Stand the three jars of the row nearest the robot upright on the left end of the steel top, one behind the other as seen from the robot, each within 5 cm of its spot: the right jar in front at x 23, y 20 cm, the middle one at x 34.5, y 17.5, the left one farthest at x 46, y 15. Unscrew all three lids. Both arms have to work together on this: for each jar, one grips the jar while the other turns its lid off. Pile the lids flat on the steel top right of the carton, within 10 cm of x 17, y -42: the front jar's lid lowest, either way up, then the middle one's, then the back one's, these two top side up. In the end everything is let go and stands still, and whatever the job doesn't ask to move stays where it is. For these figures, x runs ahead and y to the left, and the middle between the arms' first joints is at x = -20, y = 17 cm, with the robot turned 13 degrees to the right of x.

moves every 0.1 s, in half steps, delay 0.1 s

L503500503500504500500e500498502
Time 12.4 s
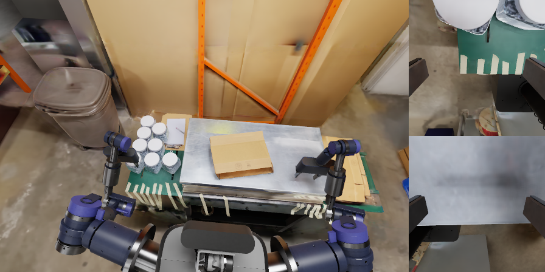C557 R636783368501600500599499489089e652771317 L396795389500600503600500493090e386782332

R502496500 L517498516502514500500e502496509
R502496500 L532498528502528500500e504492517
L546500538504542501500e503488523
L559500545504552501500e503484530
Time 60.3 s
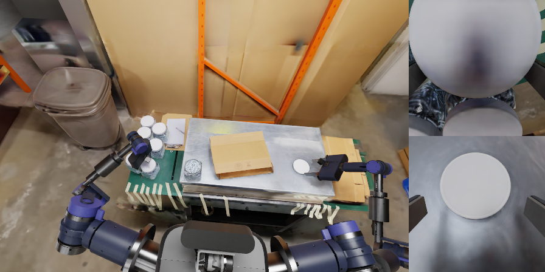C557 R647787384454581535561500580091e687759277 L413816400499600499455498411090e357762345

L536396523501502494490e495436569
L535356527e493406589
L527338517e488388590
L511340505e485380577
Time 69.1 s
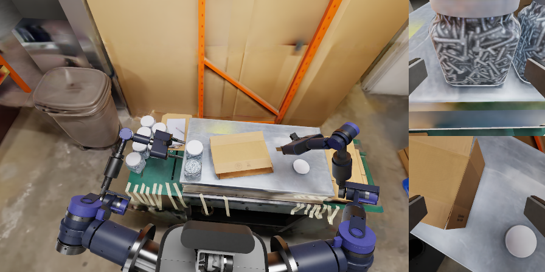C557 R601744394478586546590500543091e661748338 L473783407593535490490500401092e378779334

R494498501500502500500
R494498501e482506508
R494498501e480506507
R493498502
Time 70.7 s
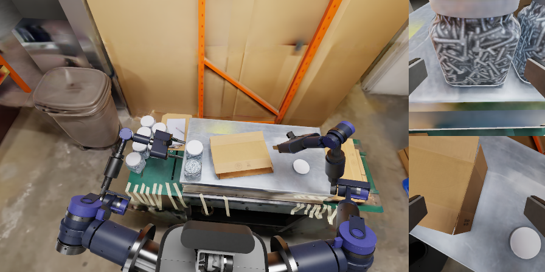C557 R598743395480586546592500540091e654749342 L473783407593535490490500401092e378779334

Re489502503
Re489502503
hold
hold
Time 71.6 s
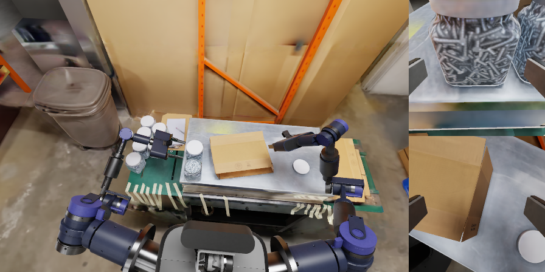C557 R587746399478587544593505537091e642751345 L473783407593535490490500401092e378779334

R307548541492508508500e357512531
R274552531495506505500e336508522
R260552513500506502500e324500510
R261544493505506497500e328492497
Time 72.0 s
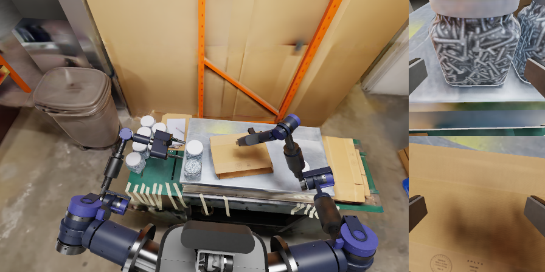C557 R542757407477588542595510529091e612752349 L473783407593535490490500401092e378779334

R269534476512504493500e331484485
R294522466518500492500e350480475
R329512460520498493500e378480470
R371502462517498496500e408484471
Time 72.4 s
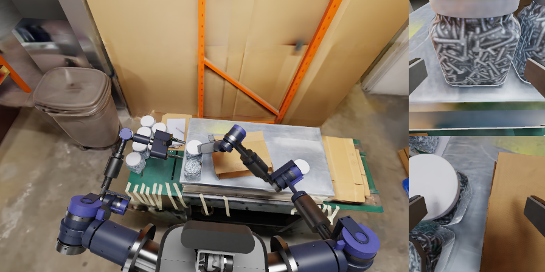C557 R499763401483583553596502527091e583750346 L473783407593535490490500401092e378779334

R424500475511498499500e445488480
R472500489e479496493
R495498497
hold
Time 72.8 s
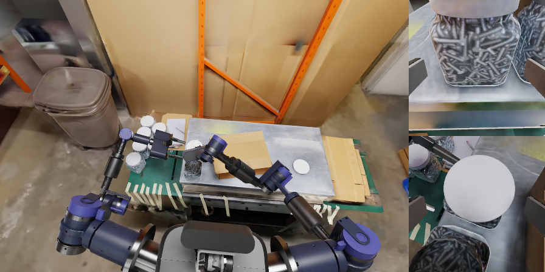C557 R489763397483581556596500529091e574748343 L473783407593535490490500401092e378779334

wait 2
R502508500 L508506500
R504516499 L516510500500502500500
R504514499 L515508499
R504514501e493522478 L513506499
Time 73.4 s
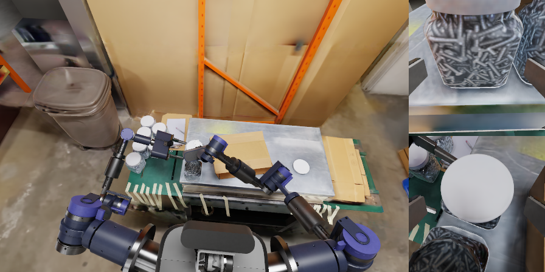C557 R490764398483581556596501528091e574750342 L475784407593534490489499401092e379779334

R502516500e490524475 L513504499500502500500
R500518498 L513504499
R500510498 L508502500
R500508500 L506502499
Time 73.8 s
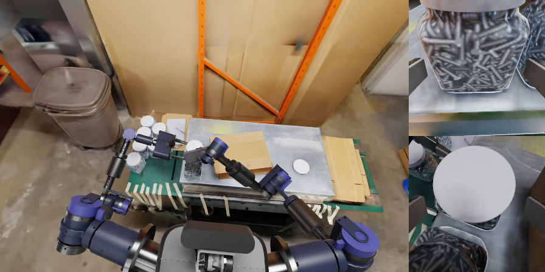C557 R490767398483581557596500528091e574753339 L477785406593534489488500401092e381779334

R500510500 L506502499
R500510500e492514484 L508500500
R502510500e492514482 L506500499
R500510498 L506500499
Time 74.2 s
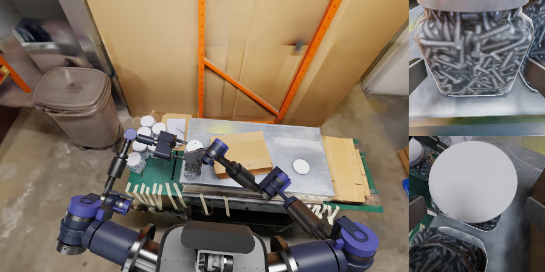C557 R491770398483581557596500528091e574755338 L478785406593534489488500401092e382780334

R500508502 L504502499500502500460
R497504505 L502500500500502500460
R497502505 L500500500500500500460
R499504504 L500500500500500500460
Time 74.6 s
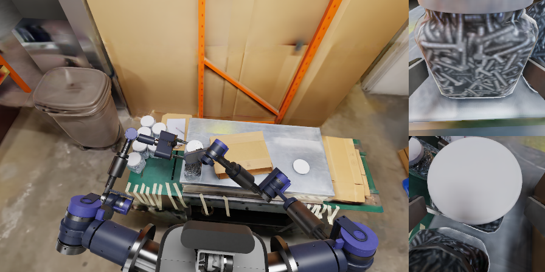C557 R490771399483581557596500528091e574755337 L479785407593534489488500401090e382779335

R499504504 L500500500500500500460
R499502504
Re492504490
R500500502e490504489
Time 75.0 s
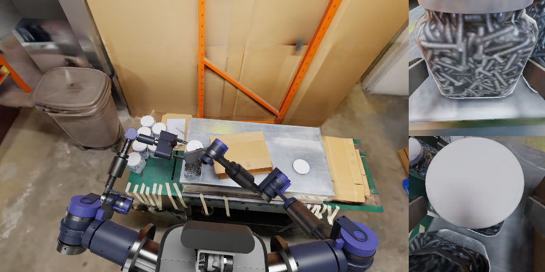C557 R490771400483580557596500528091e574756336 L479785407593534489488500401090e382779335

R498502501
R499500504
R499500504
R499500506
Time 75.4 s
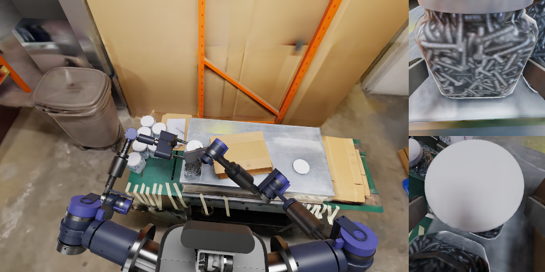C557 R490771400483581557596500528091e573756336 L479785407593534489488500401090e382779335

R499500506
R499498504
R499500504
hold
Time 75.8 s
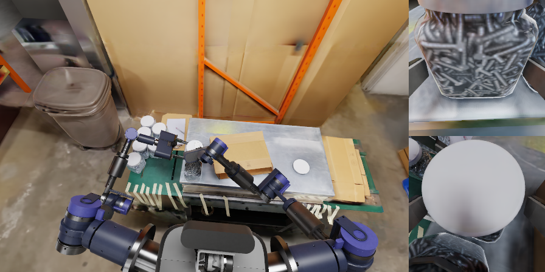C557 R490772401483581556596500528091e573756336 L479785407593534489488500401090e382779335

R500500502500500500460
R500498500500500498460
R500500500500500498460
R498500500500500500460
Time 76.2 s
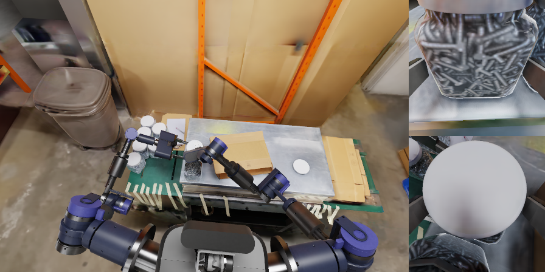C557 R490772401483581556596500529088e573756336 L479785407593534489488500401090e382779335

R500500500500500500460
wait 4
R502500500500484500490
R503498503500466500490
R507500506500460500490
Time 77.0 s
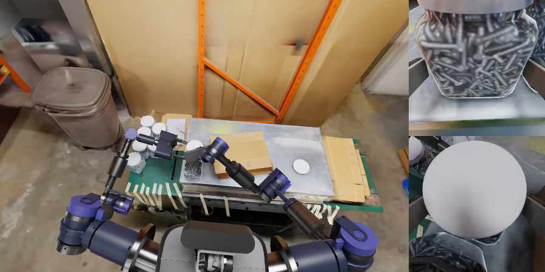C557 R490772401477581554592500539088e576757337 L479785407593534489488500401090e382779335

R509500504500460500490
R507500506500460500490
R507500506500462500490
R507498506500462500490e526510502
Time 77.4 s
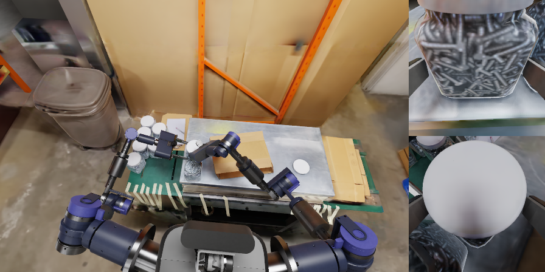C557 R491772402463581545576500564088e586759340 L479785407593534489488500401090e382779335

R507498506500462500490e521508499
R505500505500462500490
R504500507500462500490
R503498505500462500490
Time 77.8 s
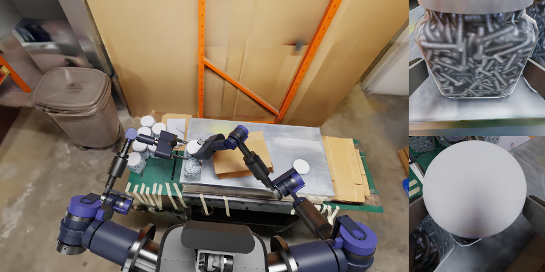C557 R492772403451581532554499584088e591759341 L479785407593534489488500401090e382779335

R505498505500462500490
R502498507500462502490e500490508
R502498507500462502490e490488506
R499498504498462501490
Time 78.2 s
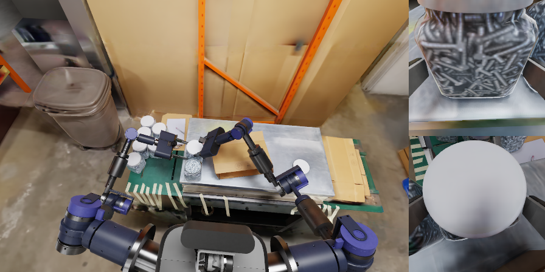C557 R492772404444581517527499596088e593755345 L479785407593534489488500401090e382779335

R501498506500464500490
R501496504500480500490
R501496504498482500490
R499498504500474500490e477478509
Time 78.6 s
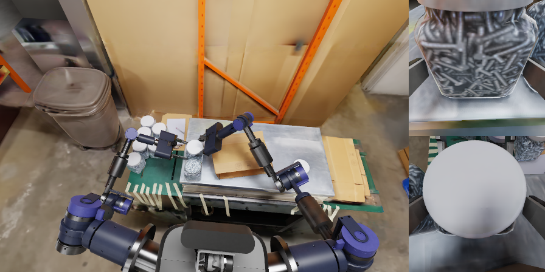C557 R493772405442581505507499600088e591751348 L479785407593534489488500401090e382779335

R499498504500476502490e474482504
R498500501498478501490
R499498504500478500490
R499496504500478500490
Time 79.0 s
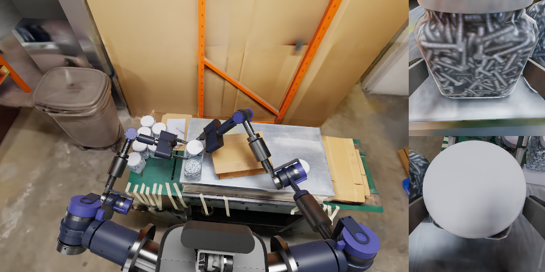C557 R492772406441581494489500599088e588746350 L479785407593534489488500401090e382779335

R500496502500484500490
R498494501
R498492500e481500493
R500492500e482502491
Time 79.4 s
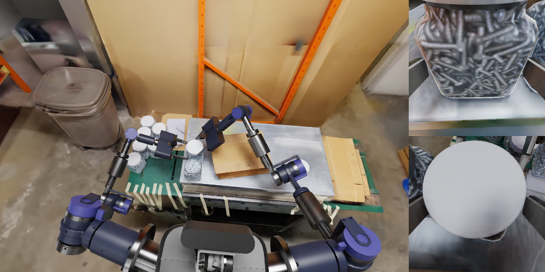C557 R492770406443581490481499598088e586742352 L479785407593534489488500401090e382779335

R498490500
R500494500
hold
hold
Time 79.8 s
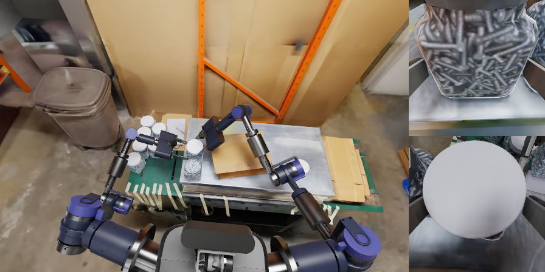C557 R492769406442581490482500598088e584742351 L479785407593534489488500401090e382779335

hold
R498492500
R500486500
R500482500 L500502500500500500514
R500482500
R500482500 L492494500
R502480500e486494497 L485488502
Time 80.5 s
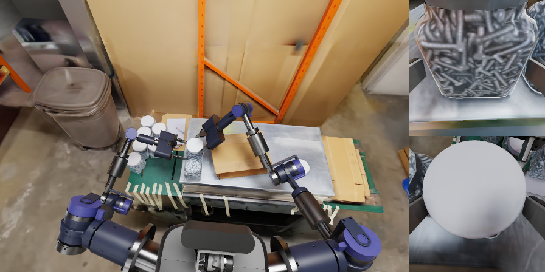C557 R493766407442581490482500598088e583741352 L479785407593534488488500401093e382779335

R504478501e484494496 L483486502
R502478499 L485484502
R504476501 L487482503
R506474501 L487482501
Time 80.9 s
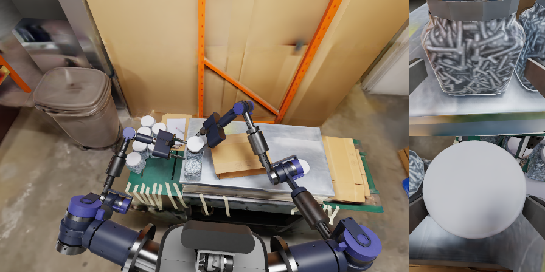C557 R493761407442581490482500598088e582739352 L476782407593534488487500401092e380779335

R504484501 L492488500
L498494501
L500496502
Re487504493 L498496501
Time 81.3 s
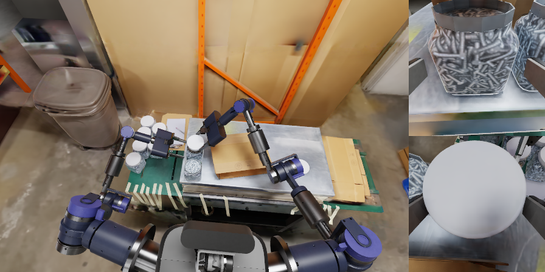C557 R494759407442581490482499598088e581738352 L475780407593534488488500401092e380778336

Re485504492 L498494500
L498494500
L498496500
L498496501
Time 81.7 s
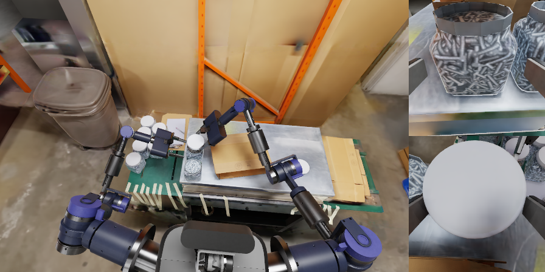C557 R494758407442581490482499598088e580738352 L475779407593534488487500401092e379778336

L498496501
L498496501
hold
hold
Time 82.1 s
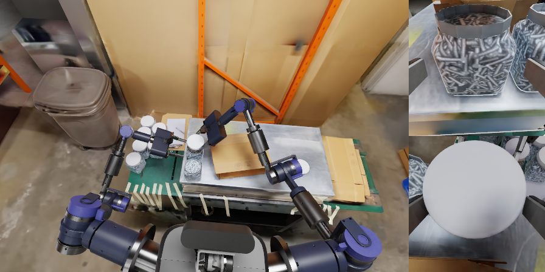C557 R494758407442581490482499598088e581738352 L474778407593534488487500401092e379778336

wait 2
R515500506498504501490e510508500
R556496522494512507490e541524502
R614492538493524513490e584546502
R670494544490534514490e623564495
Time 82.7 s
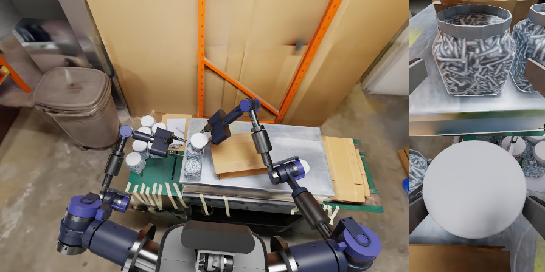C557 R506757411438578493491502600088e591743351 L474778407593534488488500401092e379778336

R719496537490538514490e653572482
R753496517495542511490e676572463
R767498485499542504490e689566443
R763498453501538496490e689548427
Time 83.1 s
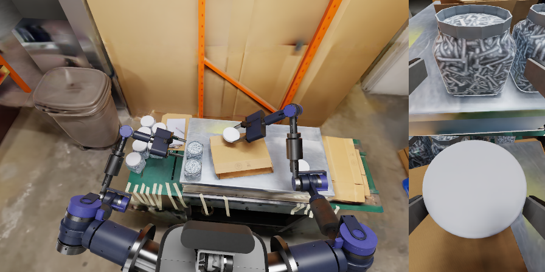C557 R556756414432572510520506598088e623756344 L474778407593534488488500401092e379778336

R738496429500532490490e679528418
R702496414502526484490e661510416
R660494412503520480490e635496422
R612496429502514482490e599488440
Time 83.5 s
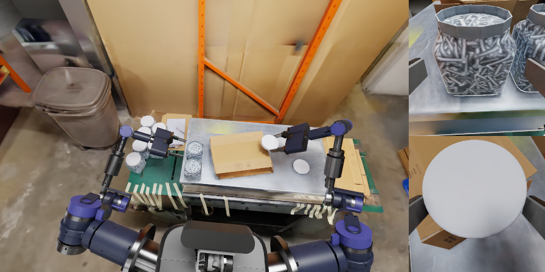C557 R599754397443579523540502592088e654761330 L474778407593534488488500401092e379778336

R565498454501506488490e557492462
R525500483e522496485
R505500497
hold
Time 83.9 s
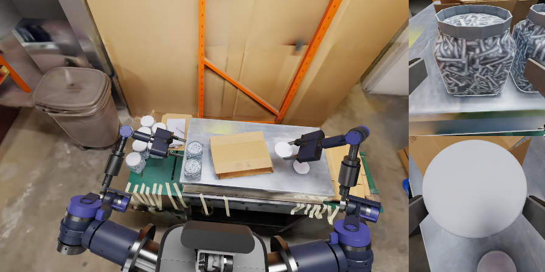C557 R607754391447581524542500591088e665760323 L474778407593534488488500401092e379778336

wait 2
R506508499500502502490e505506487
R523530499499506504490e520514462
R548560499499508506490e536522429
R573580495497512505490e549522401
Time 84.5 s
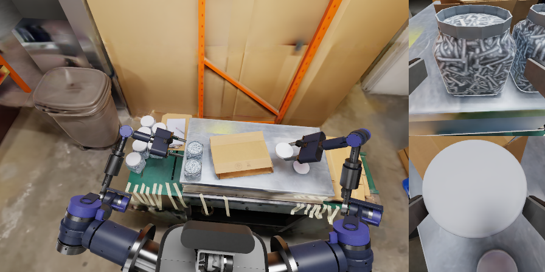C557 R611760392446580526545501589088e669761314 L474778407593534488488500401092e379778336

R594592488497516503490e557514384
R603594482498518500490e559504377
R611588478499518498490e558490380
R601572475499514494490e550480399
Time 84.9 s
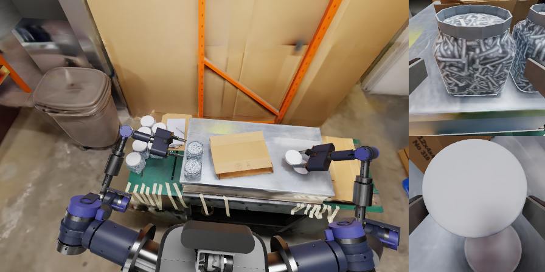C557 R632779389449579532555502583087e680763293 L474778407593534488488500401092e379778336

R584556477499512494490e538478421
R553532486501508496490e522484452
R520512495e508494483
R505504497
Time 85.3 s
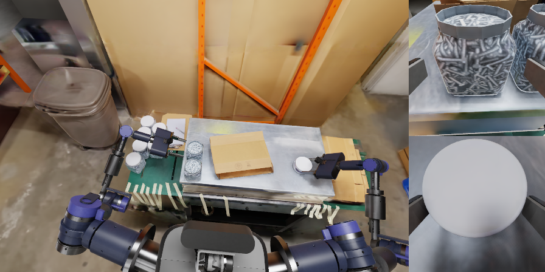C557 R644787386453581535561500580087e686760280 L474778407593534488488500401092e379778336

hold
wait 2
L498502500497500503500e498498501
L488510497494498509500e491496502
L476520496492496515500e481494503
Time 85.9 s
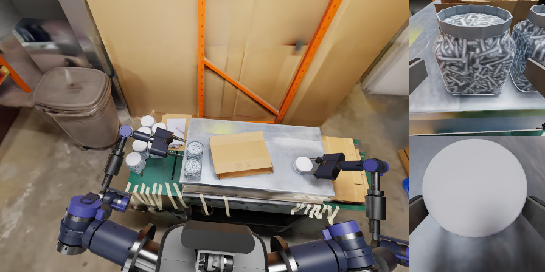C557 R644787386453581535560500580087e686760279 L473778407593536488488498401092e378777337

L462532495486494523500e470488505
L450542494482492531500e463484509
L438548493481490536500e456480510
L426550492479486542500e451476508
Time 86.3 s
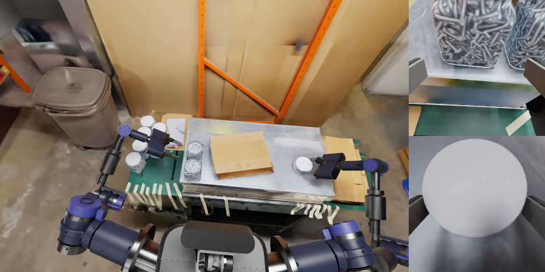C557 R644787386453581535560500580087e686760279 L463786406584553488496483401092e371774338

L415550494478480546500e449474508
L402552495478476548500e443470507
L392550494480472549500e441466504
L386544495482468549500e444466503
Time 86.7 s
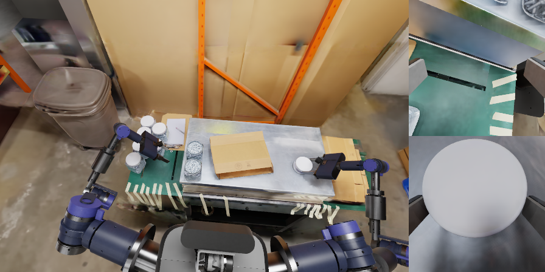C557 R644787386453581535560500580087e686760279 L444797404562577490522470407092e360768340

L382536496484466550500e446462503
L379530497488464549500e446460503
L379522497490462547500e449462500
L384516496493462544500e452462501
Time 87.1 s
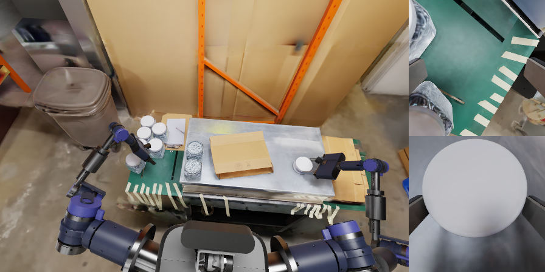C557 R644787386453581535560500580087e686760279 L418804403533594494557475421092e348760340

L392508496496464540500e457464498
L402502497500466535500e462466497
L417498496501472529500e468470496
L433498496503478523500e476476498
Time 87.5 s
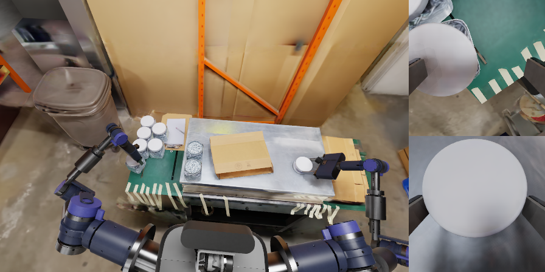C557 R644787386453581535560500580087e686760279 L398805402509600498579492439092e341754340

L449496498502482519500e482482498
L469498499501490511500e490490500
L490498500e496496499
hold
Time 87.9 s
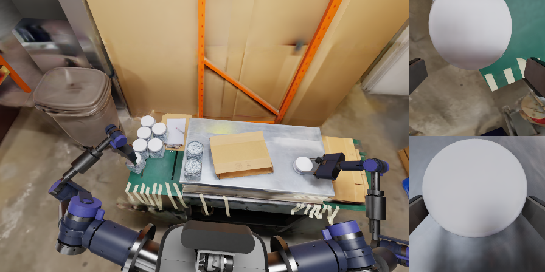C557 R644787386453581535560500580087e686760279 L391804402500600499583499445092e337751339

hold
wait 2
R500512500 L496510499
R500524500 L495522497
R500522498 L495526497
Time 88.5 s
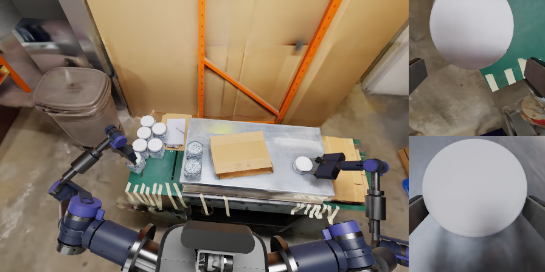C557 R644788386453580536560500580087e686761279 L391806402500600500584500445092e337751338

R500518498 L497524497
R500514500 L499524498
R500512500 L499526498
R500508500 L500526500
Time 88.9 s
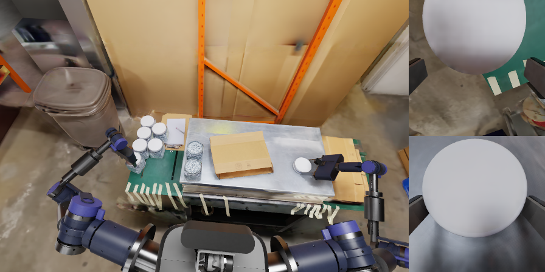C557 R644791386453580536560500580087e685762278 L389811401500600500584500446092e337752336

R500506500 L501524502
R500502500500500500514 L506518508
L507512512
L510506517
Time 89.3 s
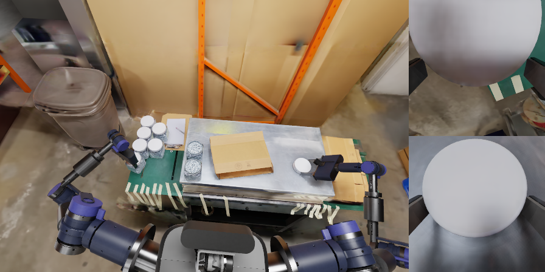C557 R644791386453580536560500580093e685762278 L390816402500600499584500446092e338754336

L512502517
R505498497 L506500510500500500460
R510496492 L501500502500500500460
R510492492 L500500500500500500460
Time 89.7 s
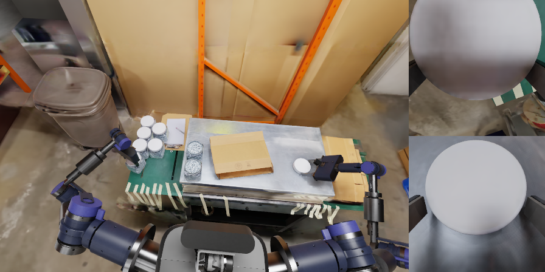C557 R645792385453581536560500580091e685761277 L391816404499600499584500446090e339754338

R508490494 L500500500500500500460
R505488497 L502498500500500500460
R503486497
R502488499
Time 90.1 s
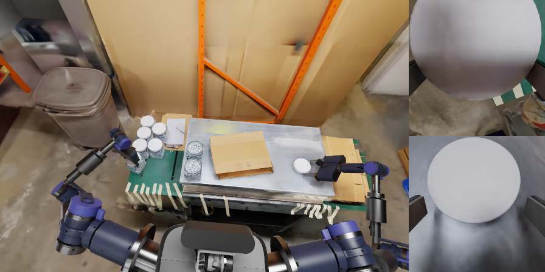C557 R647790384453581536561500580091e686760276 L391816404499600499584500446090e339754338

R502490499
R502490499
R502490500
R500490500
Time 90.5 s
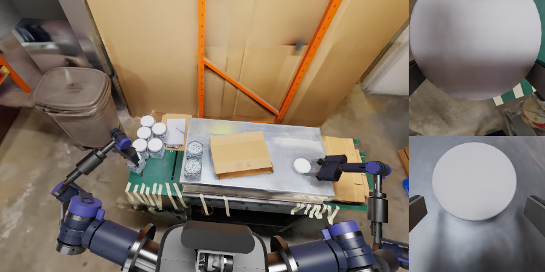C557 R647788384453581536561500580091e687760277 L391816404499600499584500446090e340754338

R500492498
R500494500
R500494500
R500494500
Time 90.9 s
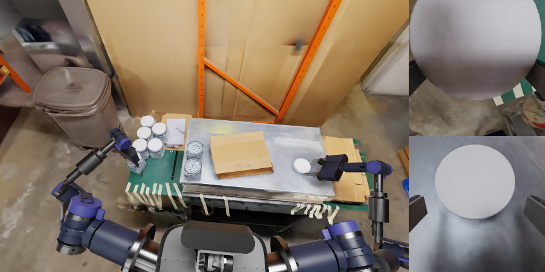C557 R647787384453581536561500580091e687759277 L391816404499600499584500446090e340754338

R500494500
R500494500
R500494500
R500496500
